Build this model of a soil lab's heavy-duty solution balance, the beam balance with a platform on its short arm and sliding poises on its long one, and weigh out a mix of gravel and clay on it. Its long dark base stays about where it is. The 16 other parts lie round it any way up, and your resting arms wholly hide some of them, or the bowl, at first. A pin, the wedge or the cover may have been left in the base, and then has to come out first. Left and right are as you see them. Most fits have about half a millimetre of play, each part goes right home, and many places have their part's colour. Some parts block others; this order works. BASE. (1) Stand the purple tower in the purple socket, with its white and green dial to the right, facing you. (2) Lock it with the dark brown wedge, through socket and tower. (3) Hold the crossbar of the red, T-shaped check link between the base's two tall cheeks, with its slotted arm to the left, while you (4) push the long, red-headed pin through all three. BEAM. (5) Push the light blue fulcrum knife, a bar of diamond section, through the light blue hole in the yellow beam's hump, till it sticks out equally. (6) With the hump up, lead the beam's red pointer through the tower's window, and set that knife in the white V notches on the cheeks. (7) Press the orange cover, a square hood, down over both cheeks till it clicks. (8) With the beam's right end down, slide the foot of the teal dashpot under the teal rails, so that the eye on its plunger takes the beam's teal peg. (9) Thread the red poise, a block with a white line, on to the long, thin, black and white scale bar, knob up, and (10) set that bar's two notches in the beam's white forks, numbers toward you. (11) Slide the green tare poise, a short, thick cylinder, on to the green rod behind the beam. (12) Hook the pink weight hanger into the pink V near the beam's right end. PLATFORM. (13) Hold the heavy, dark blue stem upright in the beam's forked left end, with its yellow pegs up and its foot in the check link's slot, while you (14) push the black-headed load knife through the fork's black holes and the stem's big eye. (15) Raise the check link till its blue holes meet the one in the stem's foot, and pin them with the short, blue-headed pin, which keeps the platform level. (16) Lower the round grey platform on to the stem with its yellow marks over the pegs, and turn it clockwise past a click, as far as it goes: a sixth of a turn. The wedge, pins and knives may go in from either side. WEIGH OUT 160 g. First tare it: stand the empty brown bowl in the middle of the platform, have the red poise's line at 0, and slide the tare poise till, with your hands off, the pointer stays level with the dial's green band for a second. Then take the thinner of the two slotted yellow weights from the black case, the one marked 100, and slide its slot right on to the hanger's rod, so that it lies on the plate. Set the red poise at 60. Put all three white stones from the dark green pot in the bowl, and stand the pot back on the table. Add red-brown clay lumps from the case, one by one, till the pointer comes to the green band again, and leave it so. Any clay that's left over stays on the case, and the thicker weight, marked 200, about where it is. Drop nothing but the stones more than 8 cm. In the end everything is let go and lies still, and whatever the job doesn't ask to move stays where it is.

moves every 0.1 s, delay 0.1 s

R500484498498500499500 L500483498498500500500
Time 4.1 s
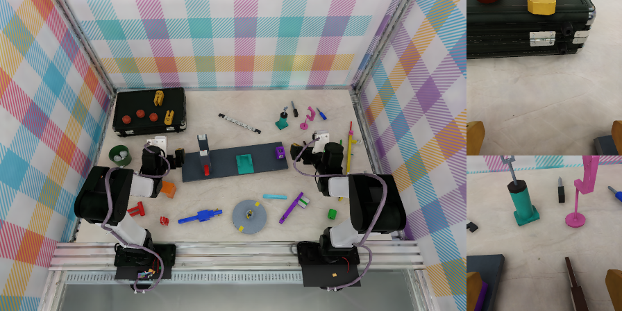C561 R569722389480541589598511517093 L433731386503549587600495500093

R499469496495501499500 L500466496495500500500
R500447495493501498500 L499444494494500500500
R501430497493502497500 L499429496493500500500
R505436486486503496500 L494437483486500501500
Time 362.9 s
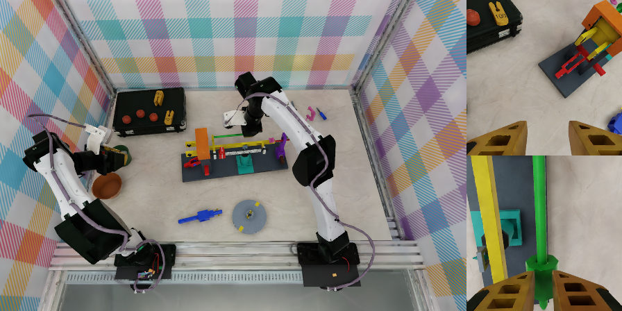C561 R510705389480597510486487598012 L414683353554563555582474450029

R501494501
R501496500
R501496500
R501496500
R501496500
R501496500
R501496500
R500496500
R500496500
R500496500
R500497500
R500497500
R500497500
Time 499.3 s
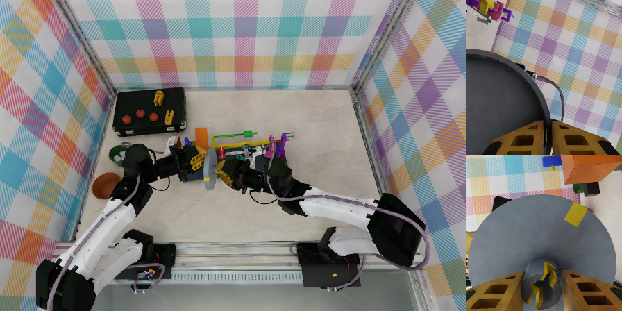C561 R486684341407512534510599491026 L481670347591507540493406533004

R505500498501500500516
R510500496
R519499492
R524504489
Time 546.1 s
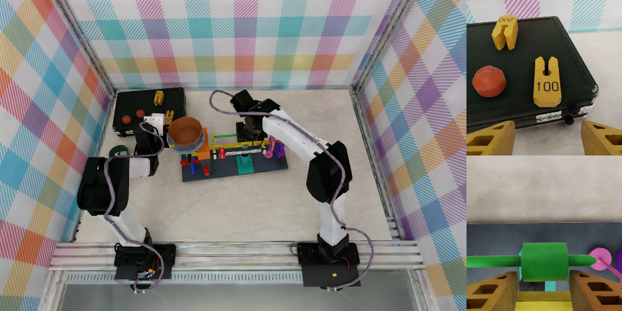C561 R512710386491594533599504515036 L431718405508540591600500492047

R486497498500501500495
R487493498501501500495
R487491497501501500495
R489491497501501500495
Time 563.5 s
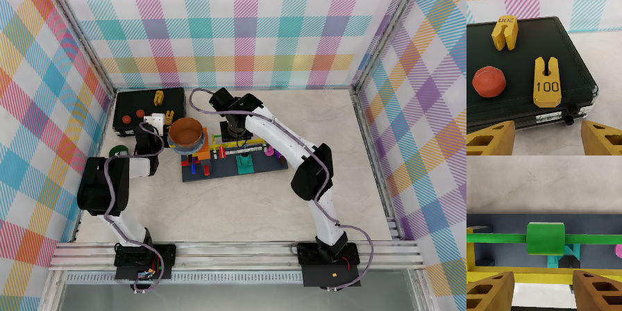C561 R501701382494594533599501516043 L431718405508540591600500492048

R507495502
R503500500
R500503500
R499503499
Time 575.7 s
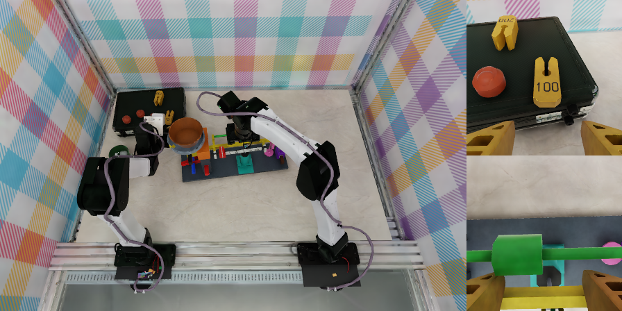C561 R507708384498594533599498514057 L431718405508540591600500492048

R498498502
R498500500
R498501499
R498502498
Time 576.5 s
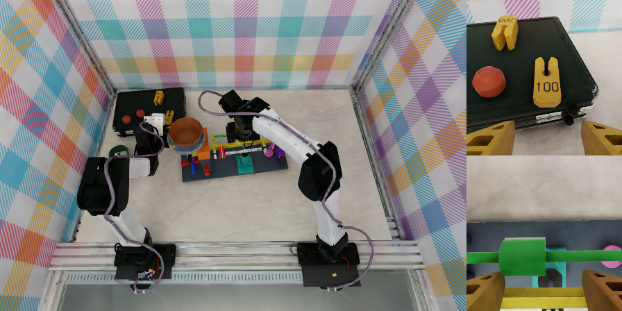C561 R507707385495594534599500514057 L431718405508540591600500492048

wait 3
R497500499
R495500498
R495491495
R496483493
R498473490
R499468486
R500477485
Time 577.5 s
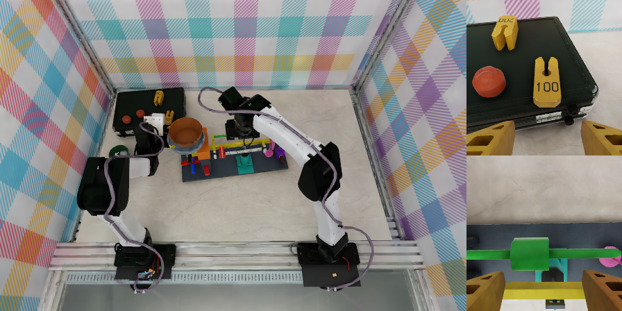C561 R506702385493593536599501515057 L431718405508540591600500492048

R502487487498501497500
R503494490498501497500
R502495492498502498500
R501494494
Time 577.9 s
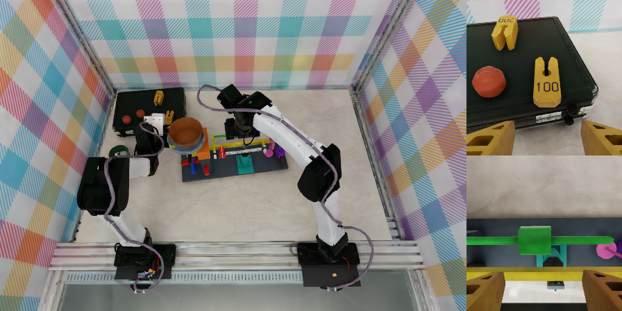C561 R506699383494594535599501515057 L431718405508540591600500492048

R500494495
R500497496
R500500497
hold
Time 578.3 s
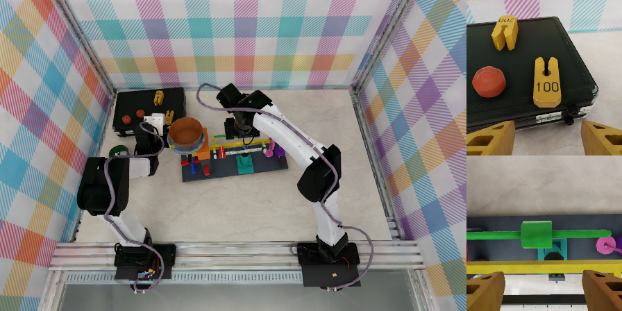C561 R505697381494594534599501514057 L431718405508540591600500492048

R501501502
R501502503
R501503502
R500504502
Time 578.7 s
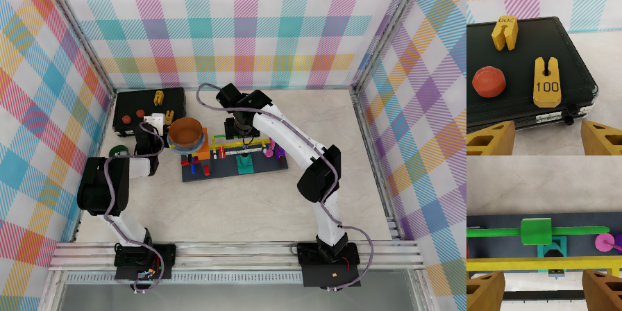C561 R506697381494594534599501514057 L431718405508540591600500492048

R500504502
R500504501
R500504501
R500504501
R514502497502498501500
R528501492503496503500
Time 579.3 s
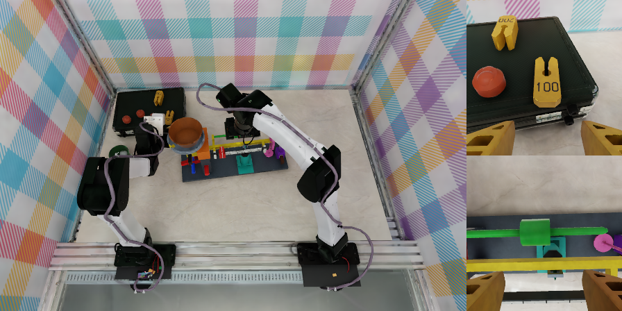C561 R506697381495594534599500514057 L431718405508540591600500492048

R531497491504496504500
R532479496509495510500
R529471499512493514500
R532477493511491513500
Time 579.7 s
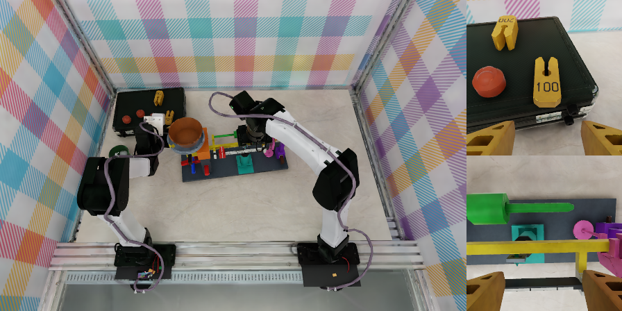C561 R518700377497594534599498515057 L431718405508540591600500492048

R519482497509492511500
R517485497509491511500
R519487496509490512500
R530489490509490512500
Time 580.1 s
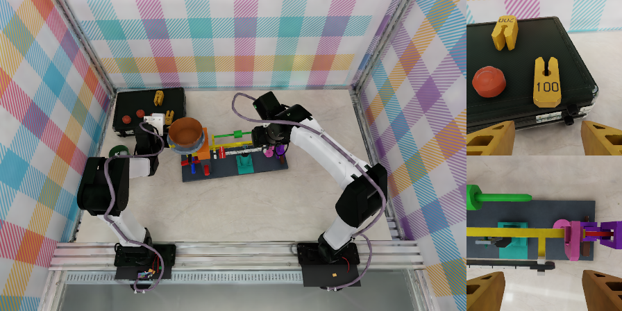C561 R529697374490592539598503519057 L431718405508540591600500492048

R520484494509491511500
R517481495510490511500
R518484494510489511500
R527488489509488511500
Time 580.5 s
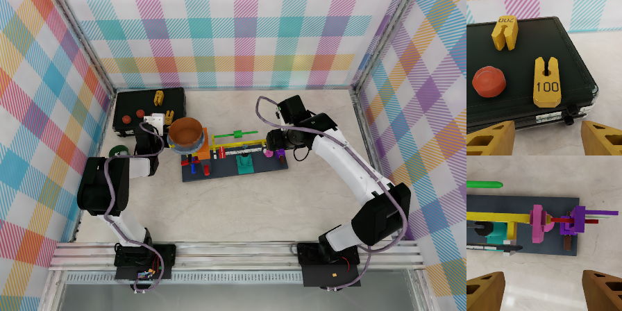C561 R540694371483589543597508522057 L431718405508540591600500492048

R520487493509490510500
R517484493511488510500
R517486491511487510500
R525488487511487511500
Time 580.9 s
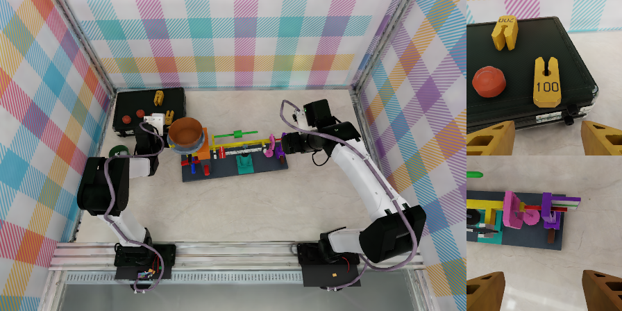C561 R552693367476586545596513526057 L431718405508540591600500492048

R517487492510489509500
R514486490510486509500 L500502503
R516488488510485509500 L500503506
R525490483510485510500 L500504509
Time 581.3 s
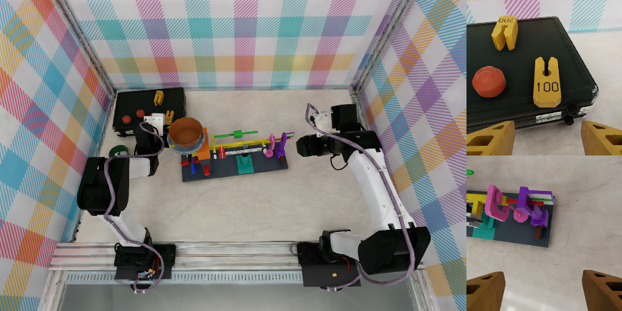C561 R561690366470582550594516529057 L431718405508540591600500492048

R515491483508487508500 L500503508
R510491481508484509500 L501501511
R511491480509483510500 L501500513
R522489479509485511500 L501501515
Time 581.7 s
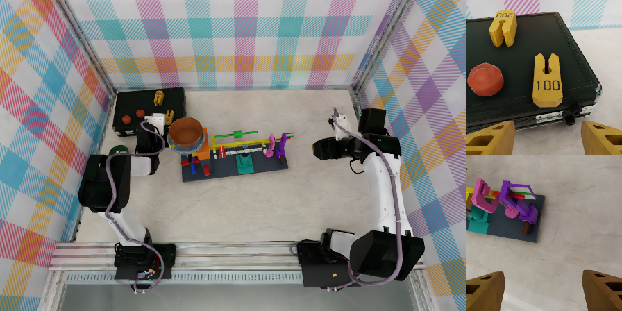C561 R574689363464577552592520535057 L431720407508541591600500492048

R511490484509486509500 L501501512
R504488487509485509500 L501500510
R503484489511485509500 L501498510
R509481490511488509500 L501498511
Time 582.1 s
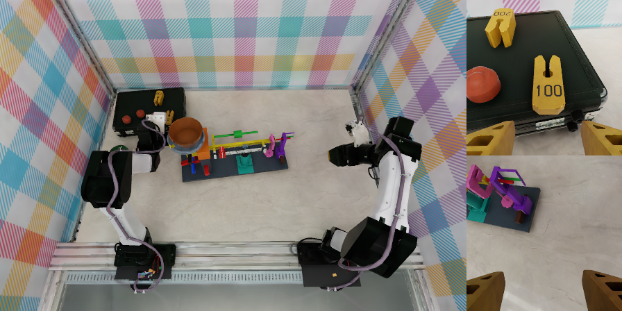C561 R582689359458574552589523540057 L431721409507542591600500492048

R508483491510489509500 L501498510
R501484492510489508500 L501498509
R497484493510490508500 L501497508
R494484495509493507500 L501497508
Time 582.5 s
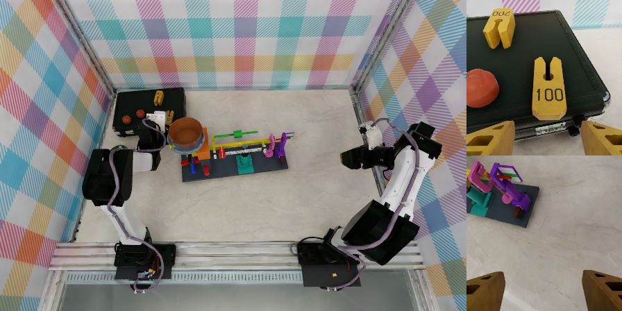C561 R589688356453571552586524545057 L431721410507542591600500492048

R491485497508494507500 L501498510
R490486499508496507500 L502499512
R490487500507497507500 L502499512
R491487501506498507500 L502499512
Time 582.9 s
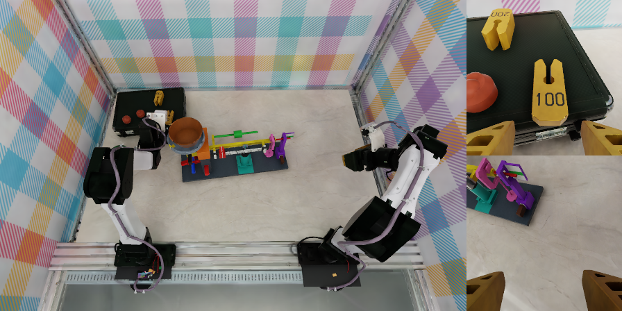C561 R590687355450570551584524549057 L431722412507542590600500492048

R491487501506498507500 L502499512
R491487501506498507500 L502499512
R492488501506499506500 L502498509
R494491501505499505500 L502499507
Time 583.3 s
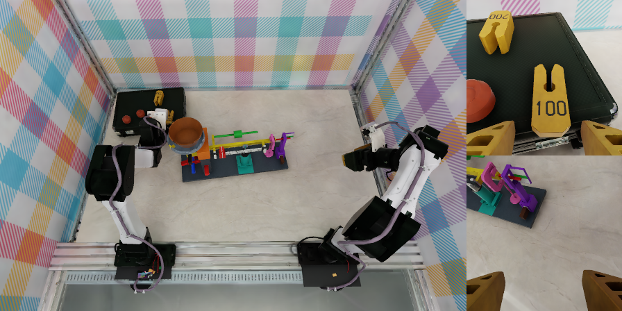C561 R589686355448568552583525550057 L431722414508541591600500492048

R495493501503499503500 L502499505
R497495501 L502499505
R498497500 L501499505
L501499505
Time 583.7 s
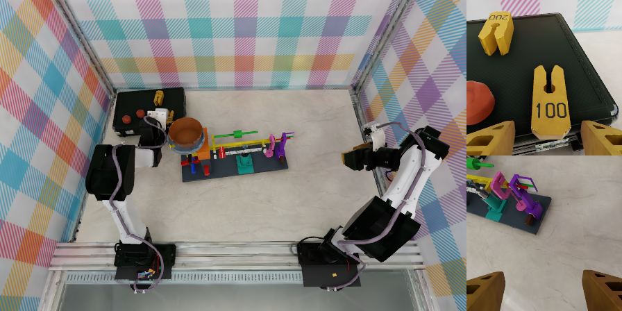C561 R588684356445564554581526552057 L431722414508541591600500492048

L501499504
L501499502
hold
hold
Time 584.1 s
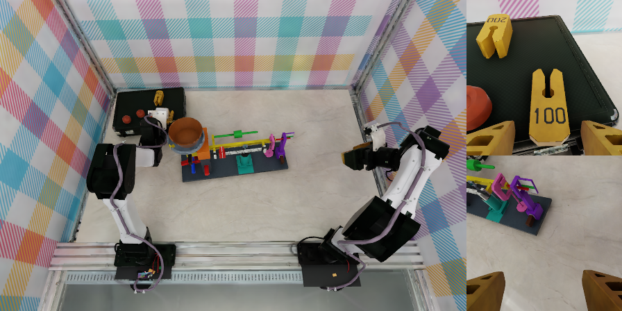C561 R588684356445564554581526552057 L432722415508540591600500492048

hold
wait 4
L499500500500499500460
L500500500500499500460
L500500500500500500473
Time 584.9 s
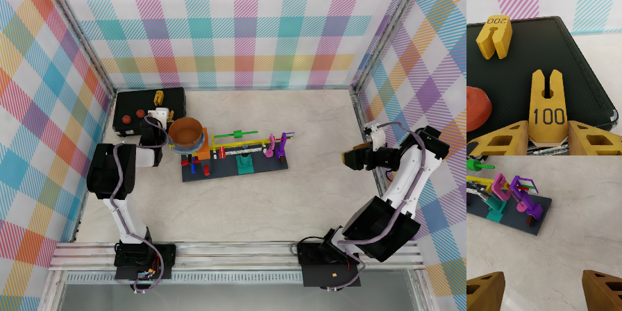C561 R588684356445564554581526552057 L432722416508540591600500492027

L500500500500500500473
L500500500500500500473
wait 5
L499497498
L498493497
L497490495
L496487493
L496484491
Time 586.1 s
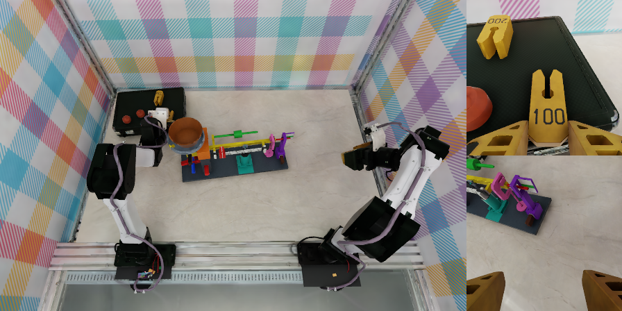C561 R588684355445564554582526552057 L432722416507540591600500492027

L496481489
L496480486499500499490
L495482484
L494486480496501498490
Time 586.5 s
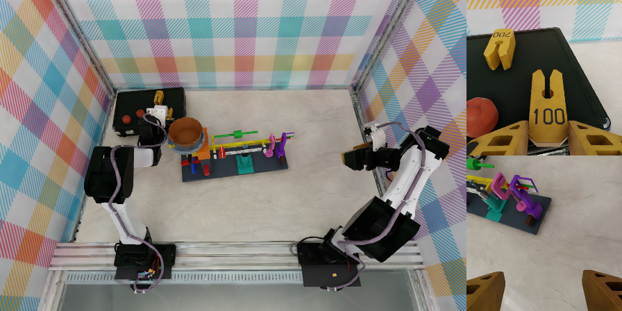C561 R588684355445564554582526552057 L432717415507538592600500492027

L492489476495502498490
L490490472494502497490
L490490470493503496490
L491486466493504495490
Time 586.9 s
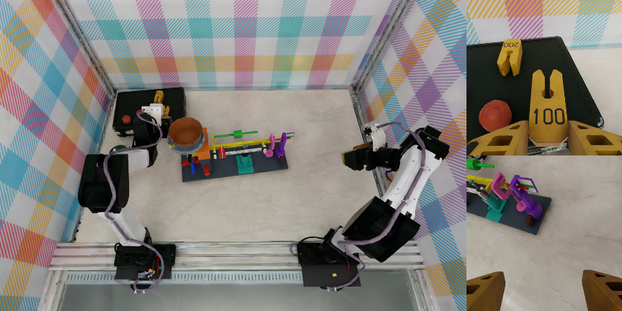C561 R588684355445564554582526552057 L430711412507538592600499493027

L491483463493505495490
L493477457492506494490
L495473452491507493490
L501468447491508492490
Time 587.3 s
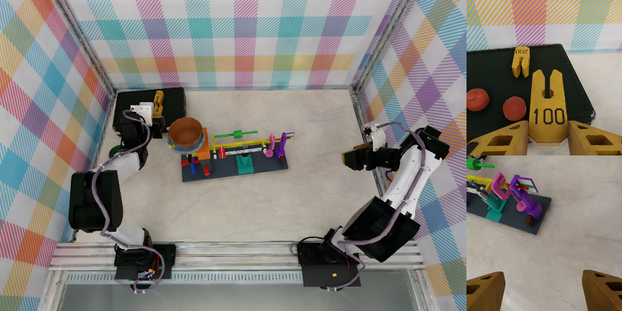C561 R588684355445564554582526552057 L426700404510538592599495491027

L506465444490509491490
L511462443490510491490
L514457445490510490490
L522457444493510489490
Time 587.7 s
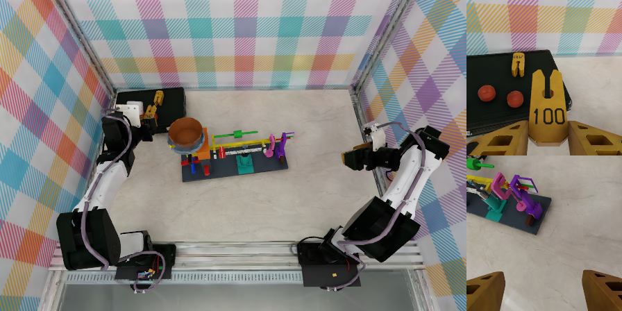C561 R588684355445564554582526552057 L426684391517538591598490486027

L529461441494510487490
L533478446495509487490
L533489455496507488490
L532498466497506489490
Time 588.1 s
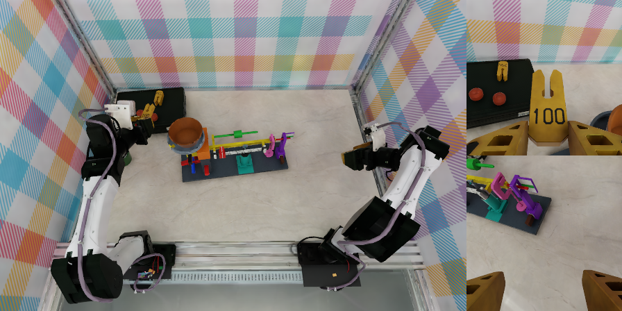C561 R588684355445564554582526552057 L433667376527533590596480478027

L527505472497505491490
L521512476497502492490
L518513479498501493490
L517509480499500493490
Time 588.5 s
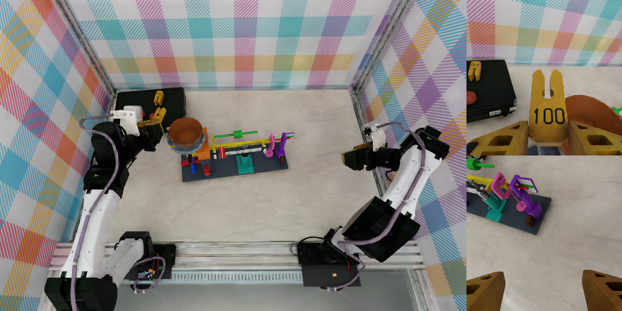C561 R588684355445564554582526552057 L442666370535530589592473473027

L515503482502499494490
L515499483504498494490
L514499484505498494490
L515498483506497493490
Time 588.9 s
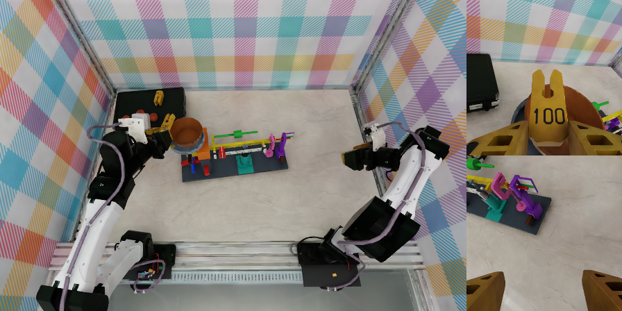C561 R588684355445564554582526552057 L449667365539527588590468470027

L516498483506497492490
L518496482507497492490
L516495483507496491490
L519496483508495491490
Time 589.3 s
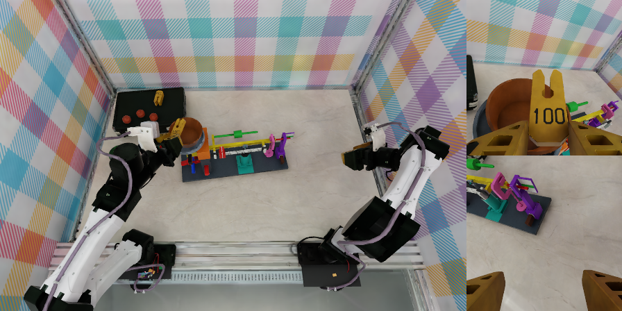C561 R588684355445564554582526552057 L458666359543520588587464466027

L522498481509494490490
L524505483508493492490
L522509487507491493490
L513508494506489494490
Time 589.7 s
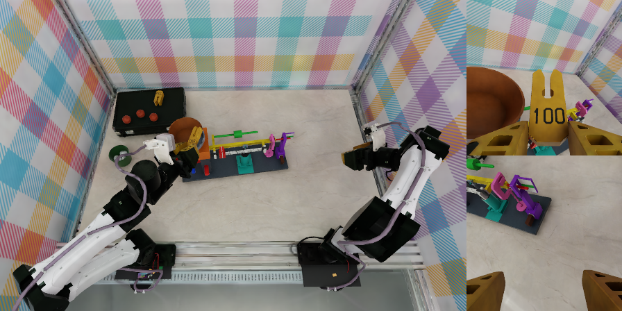C561 R588684355445564554582526552057 L471667351548511587582460460027

L511513499505488497490
L512522501504488500490
L516528500503490502490
L508521500503492501490
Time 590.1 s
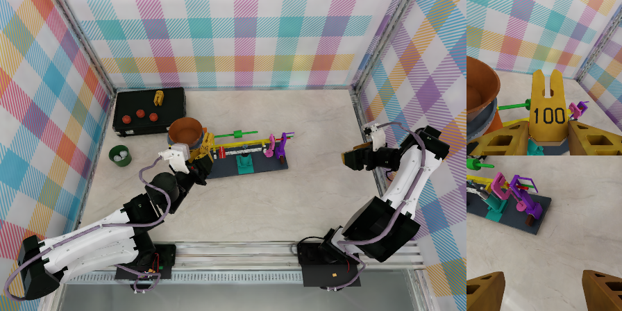C561 R588684355445564554582526552057 L480672349543508590584461463027

L507519500503492501490
L510519499504492501490
L518527498503493503490
L511525499502494504490
